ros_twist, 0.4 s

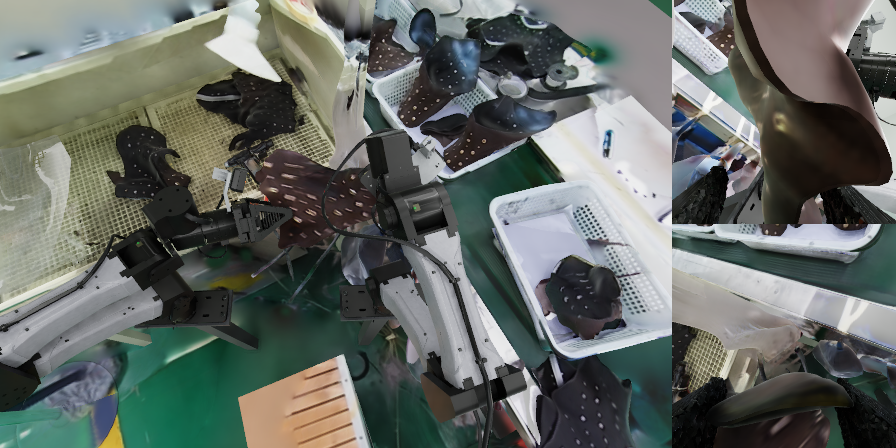R 188 -228 293, 66 -12 -74, -60 -67 -43, 67. L 129 -20 288, 29 -95 -15, -57 -30 76, 56. Camera -174 -110 880, 42 -1 -91, -4 -100 0

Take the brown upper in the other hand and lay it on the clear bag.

right_twist: {linear: {x: 0.001, y: 0.003, z: 0.001}, angular: {x: 0.01, y: -0.01, z: 0.01}}
right_gripper: {position: 0.027}
left_twist: {linear: {x: 0.000, y: -0.002, z: 0.000}, angular: {x: 0.00, y: 0.00, z: 0.00}}
left_gripper: {position: 0.014}
